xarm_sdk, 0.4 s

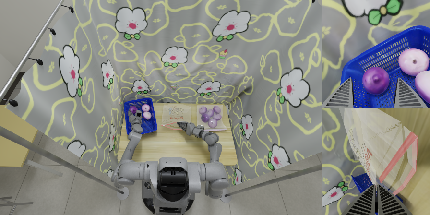R 481 -81 117, 59 66 -46, -64 5 -76, 1. L 598 311 108, 82 22 -52, -3 -90 -43, 88. Camera -179 38 1428, 53 2 -85, 1 -100 -2
right.set_servo_cartesian([481.1, -81.2, 116.7, -120.8, 27.1, -57.1])
right.set_gripper_position(7)
left.set_servo_cartesian([598.2, 310.5, 108.2, -140.8, -47.6, -33.1])
left.set_gripper_position(623)

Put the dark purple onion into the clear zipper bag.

right.set_servo_cartesian([481.1, -81.2, 116.7, -120.7, 27.1, -57.0])
right.set_gripper_position(0)
left.set_servo_cartesian([640.0, 325.6, 64.5, -144.7, -45.4, -30.7])
left.set_gripper_position(632)
